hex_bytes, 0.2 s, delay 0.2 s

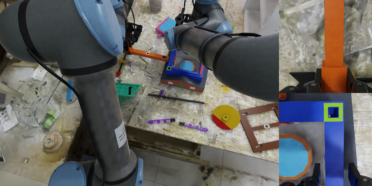R 161 773 581, -6 100 7, 31 -5 95, 36. L -161 803 608, 3 100 -2, -31 0 -95, 29. Camera 885, -12 91 40, 99 13 0

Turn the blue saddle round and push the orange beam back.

8008008008008008009778198038027FB8247FEFFF
